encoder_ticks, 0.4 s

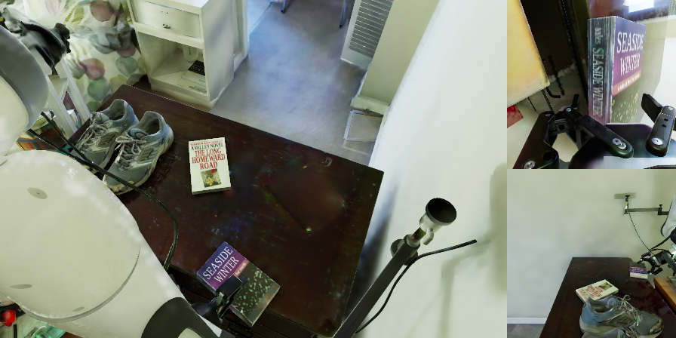R joints -77 23 -4 -152 105 129 -81, 199 -349 13, 76 -13 -64, 62 -14 77, 88. Camera 26 -483 806, 51 27 -82, 47 -88 0
1169,2307,2007,323,3238,3516,1130,88

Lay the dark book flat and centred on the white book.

1169,2325,2011,337,3243,3520,1109,35
